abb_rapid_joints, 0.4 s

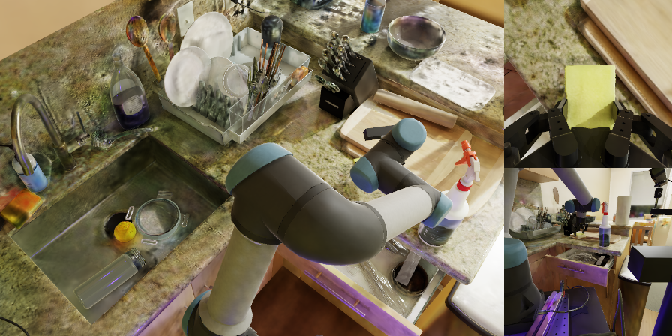R joints -223 -69 102 -134 -73 -56, 597 -274 231, 32 9 -94, 26 -97 0, 56. Camera -217 -4 1247, 62 6 -78, 10 -100 0
MoveAbsJ [-222.8,-68.9,102.0,-133.9,-73.2,-56.4], vmax, fine, tool0;
g_MoveTo 56.2;

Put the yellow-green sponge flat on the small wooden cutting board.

MoveAbsJ [-220.7,-64.4,95.2,-133.4,-76.9,-44.0], vmax, fine, tool0;
g_MoveTo 15.8;
